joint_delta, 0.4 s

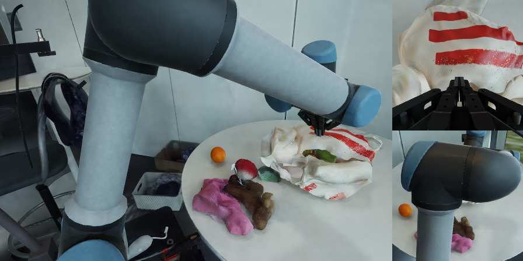R joints -178 -67 94 -141 -83 -17, 699 185 207, 40 14 -91, 34 -94 0, 1. Camera 106 -241 546, 32 84 -44, 92 -39 -9

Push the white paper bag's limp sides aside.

R507558524425481545499
